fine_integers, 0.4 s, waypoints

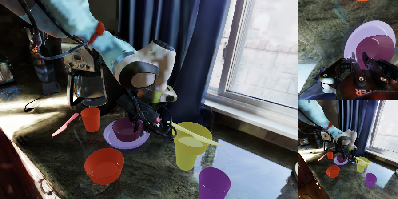R 602 -19 45, -4 25 -97, -16 95 25, 27. Camera 193 -407 481, 68 57 -47, 64 -76 1
60183,-1903,4514,2582,-30836,-3946,2694

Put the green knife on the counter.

60466,-5491,15127,9004,-29416,-2578,2627
